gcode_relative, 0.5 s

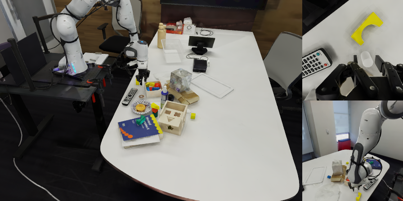R 471 122 32, 0 -3 -100, 58 81 -2, 45. Camera 752 -1228 955, -12 77 -63, 99 16 0

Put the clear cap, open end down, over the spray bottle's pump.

G91 G1 X-0.9 Y-0.5 Z-2.3 A0.0 B0.0 C0.0 S46.1
